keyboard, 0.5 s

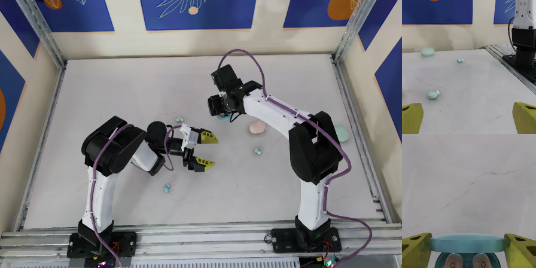R 65 851 614, -13 85 51, 97 0 26, 60. L 27 852 432, 99 0 -17, -17 -2 -99, 73. Camera 959, -1 86 51, 100 2 0

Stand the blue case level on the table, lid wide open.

R> a7 f39 w34 i2 e9 x5
